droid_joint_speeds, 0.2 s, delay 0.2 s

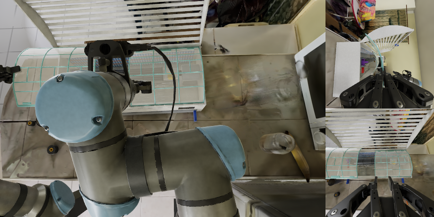R joints 99 -104 104 -113 -92 7, 461 -104 384, 42 2 -91, 4 -100 0, 36. L joints -46 -121 -86 -145 30 83, 581 355 245, 27 -96 -6, 1 -6 100, 3. Camera 295 -217 852, 21 4 -98, 0 -100 -5

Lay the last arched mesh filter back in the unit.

[0.00, 0.00, 0.00, 0.00, 0.00, 0.00, 0.59, -0.19, 0.08, -0.25, 0.25, -0.21, -0.10, 1.00]
